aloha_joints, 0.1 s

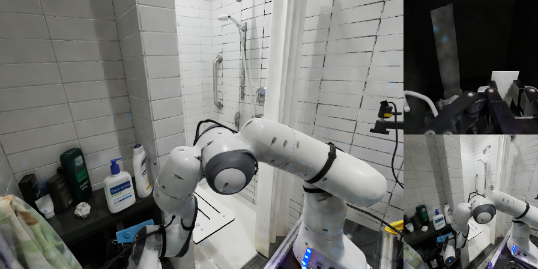R joints 53 63 -10 -94 -102 120 -22, 623 335 -50, 91 -32 -26, -33 -94 0, 23. Camera -84 602 639, 67 -66 -34, -71 -70 -4
[0.927, 1.098, -0.173, -1.647, -1.773, 2.098, -0.384, 0.26]

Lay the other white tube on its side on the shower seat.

[0.935, 1.106, -0.177, -1.642, -1.776, 2.101, -0.379, 0.00]
